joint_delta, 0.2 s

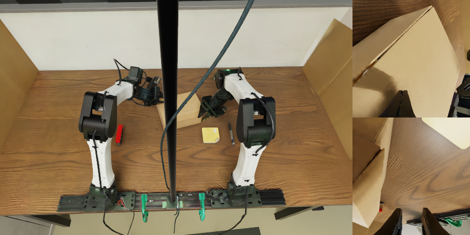R joints 5 109 87 -74 -31 58, 322 -134 129, -15 50 -85, -84 -52 -16, 19. L joints -13 119 85 -28 53 -14, 430 24 121, 11 -83 -54, -27 -55 79, 0. Camera -190 -2 907, 55 -2 -83, -2 -100 1

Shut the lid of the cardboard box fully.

R501497502498501501501 L490477471504475522500
